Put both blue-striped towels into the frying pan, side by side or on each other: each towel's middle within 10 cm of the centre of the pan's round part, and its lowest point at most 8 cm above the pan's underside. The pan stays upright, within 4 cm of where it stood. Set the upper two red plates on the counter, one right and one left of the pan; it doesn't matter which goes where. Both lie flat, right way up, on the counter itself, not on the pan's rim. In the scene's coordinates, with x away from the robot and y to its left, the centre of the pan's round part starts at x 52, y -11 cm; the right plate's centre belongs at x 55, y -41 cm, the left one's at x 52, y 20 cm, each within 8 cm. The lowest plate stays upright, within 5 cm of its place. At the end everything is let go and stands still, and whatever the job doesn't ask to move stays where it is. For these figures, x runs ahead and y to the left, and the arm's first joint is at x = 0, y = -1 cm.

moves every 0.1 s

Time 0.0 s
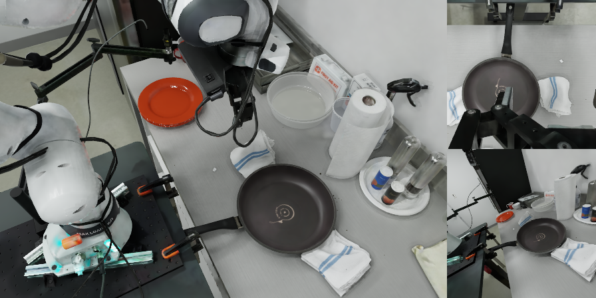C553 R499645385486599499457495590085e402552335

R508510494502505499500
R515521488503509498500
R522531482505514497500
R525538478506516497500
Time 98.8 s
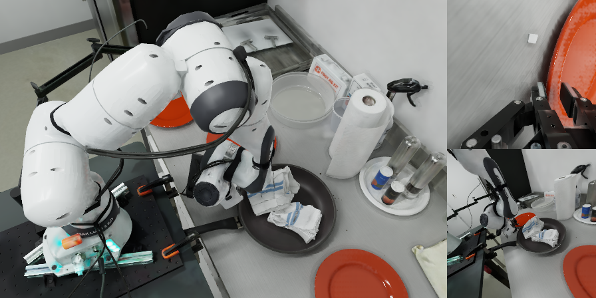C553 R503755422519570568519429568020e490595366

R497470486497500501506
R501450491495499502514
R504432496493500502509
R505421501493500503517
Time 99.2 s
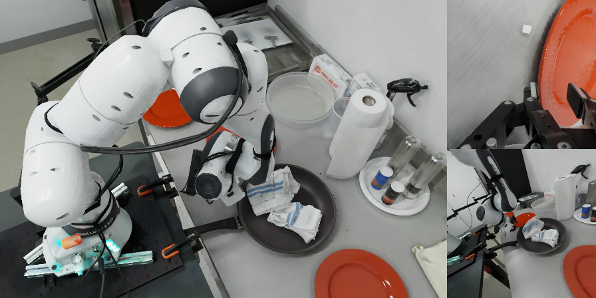C553 R505747419518575563520434572036e485587365

R503415504492500503509
R500423503493499503514
R498434501494499503506
R495455498497499502505
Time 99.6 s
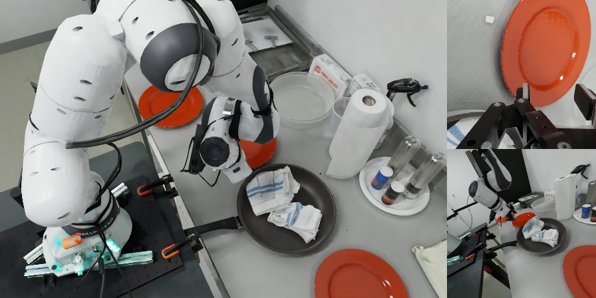C553 R507727421517580557522440577051e472571365

R494474496
R493488495
R493495495
R494496497
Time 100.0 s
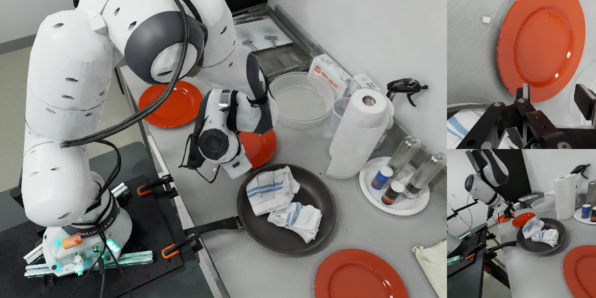C553 R507724420517581556522441578051e468568364

R495496498
R497495499
R499495499
R500495500
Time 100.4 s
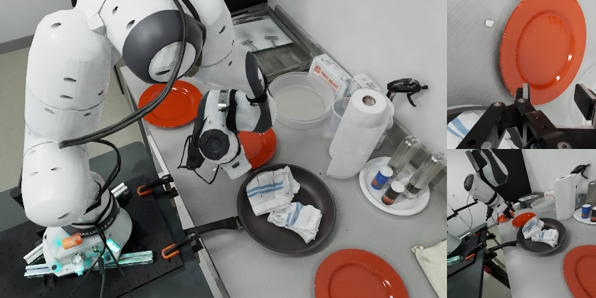C553 R506723420515581556522442578051e467567364

R500496501
R500498501
hold
hold
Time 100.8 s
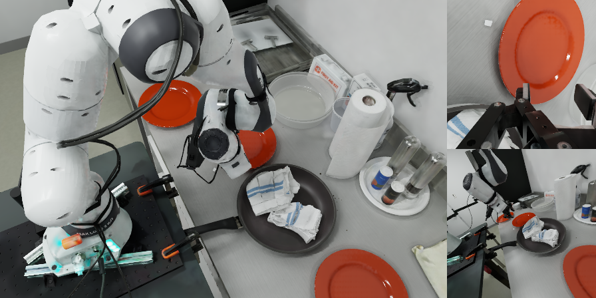C553 R506722420516581556522441578051e466566363

hold
hold
hold
hold
hold
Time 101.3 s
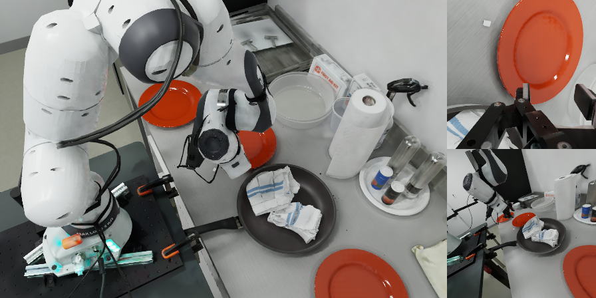C553 R506722420516581557522441578051e466566363

hold
hold
hold
hold
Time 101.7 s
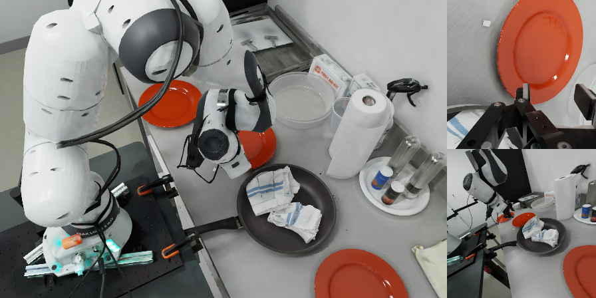C553 R506722420516581557522441578051e466566363

hold
hold
hold
hold
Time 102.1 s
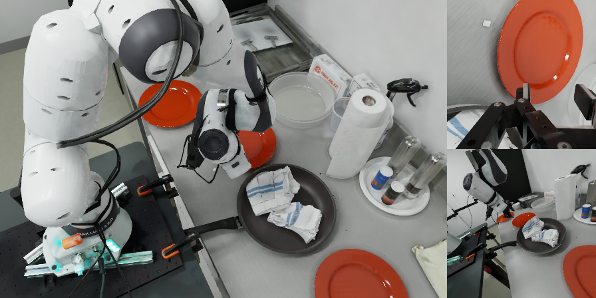C553 R506722420516581557522441578051e466566363

done
